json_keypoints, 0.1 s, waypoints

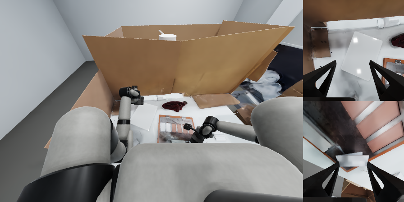R 286 -254 43, -1 0 -100, 73 -69 0, 73. L 538 191 179, 48 1 -87, 0 -100 -1, 89. Base. Camera 65 60 693, 69 1 -72, 0 -100 -1
{"right": {"points": [286.9, -253.2, 162.7, 251.9, -221.7, 42.9, 319.5, -285.5, 42.5]}, "left": {"points": [480.2, 190.3, 284.2, 538.5, 136.4, 178.9, 538.3, 245.4, 179.5]}, "base": [0.0, 0.0, 0.000]}

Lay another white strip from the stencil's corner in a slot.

{"right": {"points": [312.2, -222.3, 171.8, 271.9, -202.2, 52.1, 345.8, -250.8, 51.7]}, "left": {"points": [480.1, 190.3, 284.2, 538.5, 136.5, 179.1, 538.4, 245.5, 179.6]}}
